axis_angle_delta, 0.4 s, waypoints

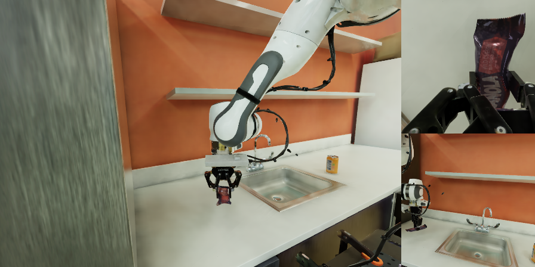R 457 188 85, -1 -1 -100, 44 90 -2, 41. Camera -51 478 407, 92 -37 -14, -38 -92 -4

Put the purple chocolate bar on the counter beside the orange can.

position: -2.2 -16.7 0.8; rotation: 0.04 -0.05 -1.00 14.5; gripper: 0.0
